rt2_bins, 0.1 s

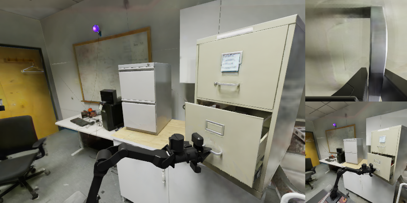R 433 -425 219, 72 -70 -4, 3 -2 100, 7. Camera -168 -488 614, 82 52 -24, 53 -85 -5

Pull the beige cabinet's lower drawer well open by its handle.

0 123 130 128 128 128 128 255
